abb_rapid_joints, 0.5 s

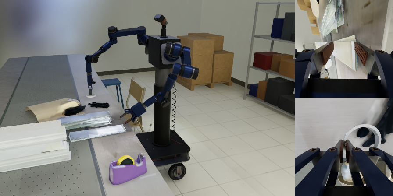R joints -9 70 -51 -82 -69 43, 583 -261 82, 1 0 -100, 0 100 0, 5. L joints 70 32 -111 50 58 -45, 413 373 58, 82 -14 -56, -55 9 -83, 50. Torso joints 151. Base. Head 0 47. Camera 785 2102 874, -29 -89 -34, -95 31 0
T_ROB_R: MoveAbsJ [-9.4,70.0,-51.2,-82.2,-69.4,42.6], vmax, fine, tool0;
T_ROB_R: g_MoveTo 5.4;
T_ROB_L: MoveAbsJ [70.5,31.6,-111.2,50.1,58.3,-45.0], vmax, fine, tool0;
T_ROB_L: g_MoveTo 50.4;
Set_torso [151.0];
Set_base [0.0,0.0,0.0];
Set_head [0.0,46.6];

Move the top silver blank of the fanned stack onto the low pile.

T_ROB_R: g_MoveTo 0.0;
T_ROB_L: MoveAbsJ [61.7,19.9,-125.2,28.0,49.5,-31.5], vmax, fine, tool0;
T_ROB_L: g_MoveTo 51.8;
Set_base [0.0,0.1,0.0];
